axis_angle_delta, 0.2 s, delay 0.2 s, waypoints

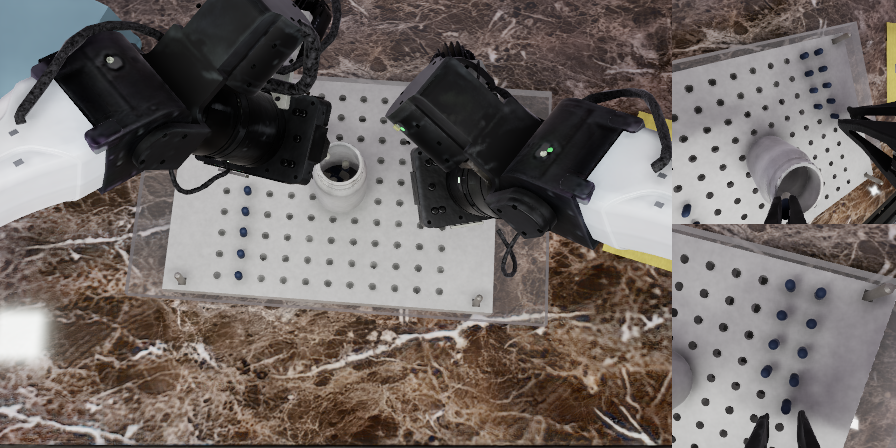R 271 -96 69, 32 16 -93, 18 -98 -10, 17. L 278 21 127, 16 -49 -86, -34 -84 42, 5. Camera 0 -4 875, 27 1 -96, 0 -100 -1

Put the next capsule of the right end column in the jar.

right position: 0.0 0.1 -0.1; gripper: 1.8
left position: -0.5 -1.3 1.8; rotation: -0.97 -0.03 -0.24 3.2; gripper: 0.0
